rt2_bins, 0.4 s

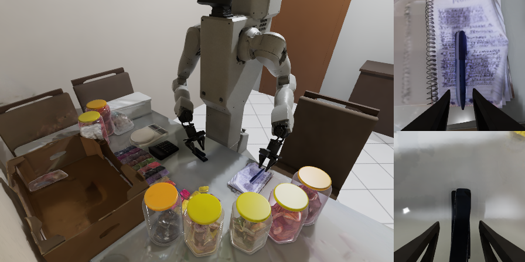R 278 30 37, 10 61 -79, 98 -18 -1, 57. L 166 374 40, 52 -5 -86, -8 -100 0, 34. Camera 1000 658 828, -62 -55 -57, -67 75 0

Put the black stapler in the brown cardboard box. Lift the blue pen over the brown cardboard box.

0 129 131 121 125 128 129 102 131 129 123 127 127 128 169
